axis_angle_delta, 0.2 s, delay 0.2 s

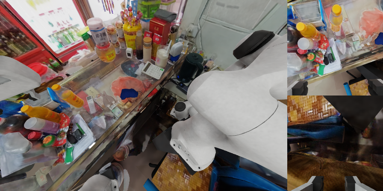R 64 -419 -227, -27 -29 -92, 84 40 -37, 28. L 325 236 362, -2 -1 -100, 1 -100 1, 78. Camera 59 -20 600, 42 -24 -88, -50 -87 0

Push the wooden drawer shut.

right position: 1.4 -3.4 -1.5; rotation: -0.98 -0.14 0.12 4.7; gripper: 2.6
